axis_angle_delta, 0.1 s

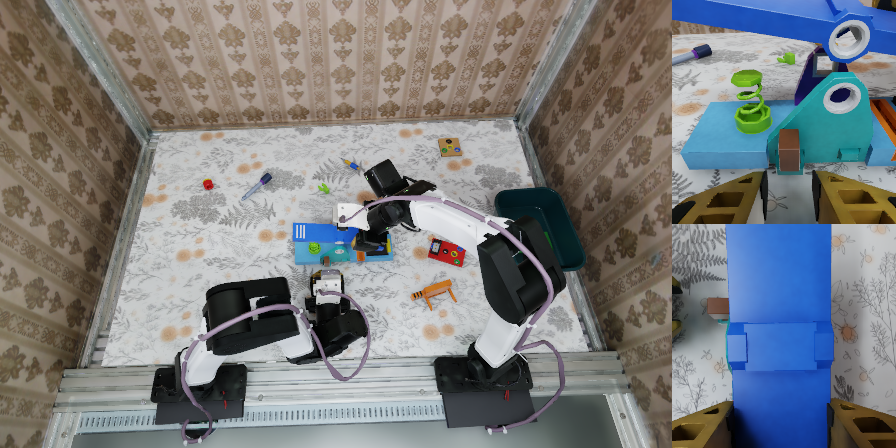R 312 -46 99, 13 52 -84, 99 -1 15, 43. L 234 25 41, 98 2 -18, 2 -100 -1, 24. Camera -138 -9 939, 49 1 -87, -3 -100 -2

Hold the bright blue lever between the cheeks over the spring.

right position: 0.2 0.1 -0.3; rotation: 0.53 -0.40 -0.74 0.5; gripper: 2.9
left position: 0.0 0.0 0.0; gripper: 2.3
